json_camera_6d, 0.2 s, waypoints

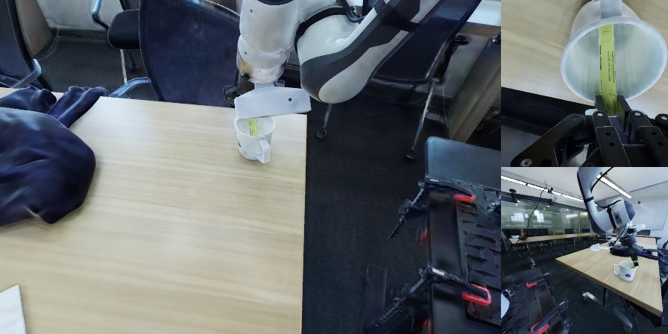R 3 -138 732, -9 29 95, -98 14 -13, 18. Camera 564, 1 -66 -75
{"arm": {"position": [0.003, -0.138, 0.732], "rotation": [0.174, 0.946, -0.273, -0.981, 0.142, -0.133], "gripper": 0.018}}

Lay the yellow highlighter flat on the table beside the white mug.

{"arm": {"position": [0.001, -0.167, 0.712], "rotation": [0.179, 0.929, -0.323, -0.981, 0.142, -0.134], "gripper": 0.000}}
